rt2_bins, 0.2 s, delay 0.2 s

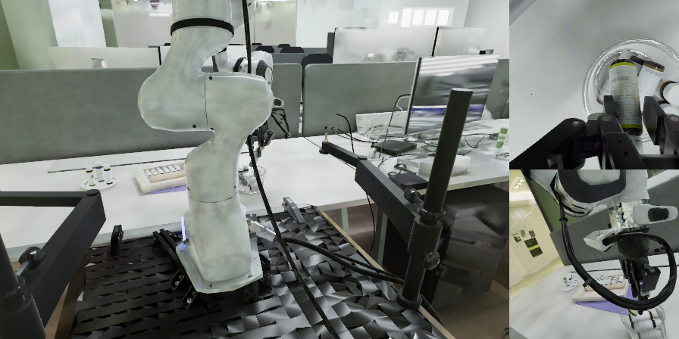R 413 -236 141, -16 11 -98, 68 74 -2, 23. Camera -618 106 525, 88 -29 -38, -31 -95 0

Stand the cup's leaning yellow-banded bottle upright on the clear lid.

0 128 128 127 128 128 128 255
